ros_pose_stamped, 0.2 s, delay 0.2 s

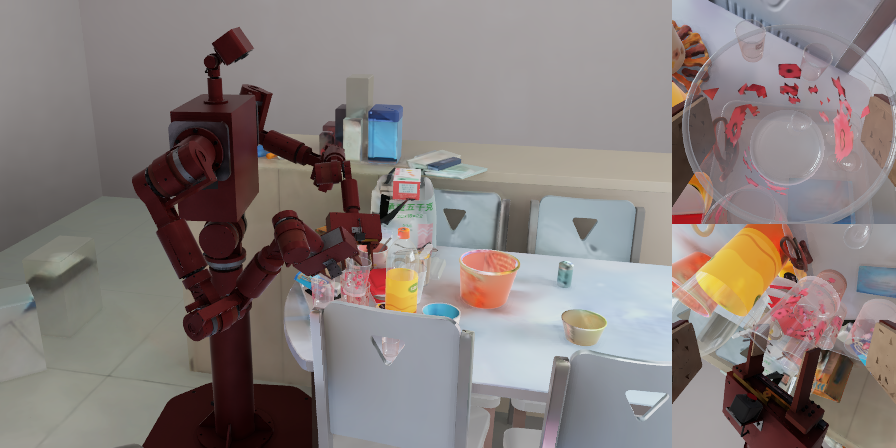R 386 -301 220, 38 66 -65, -87 2 -49, 74. L 413 -193 181, 16 -68 -72, -93 -35 13, 66. Camera 530 -1837 897, -10 93 -34, 99 11 0
right_pose: {position: {x: 0.3859, y: -0.3008, z: 0.2200}, orientation: {x: -0.696, y: 0.582, z: 0.072, w: 0.414}}
right_gripper: {position: 0.0740}
left_pose: {position: {x: 0.4127, y: -0.1935, z: 0.1811}, orientation: {x: 0.776, y: -0.506, z: 0.271, w: 0.260}}
left_gripper: {position: 0.0663}

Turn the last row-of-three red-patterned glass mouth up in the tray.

right_pose: {position: {x: 0.3849, y: -0.2976, z: 0.2201}, orientation: {x: -0.696, y: 0.583, z: 0.074, w: 0.413}}
left_pose: {position: {x: 0.4166, y: -0.1975, z: 0.1075}, orientation: {x: 0.731, y: -0.573, z: 0.291, w: 0.229}}
left_gripper: {position: 0.0257}
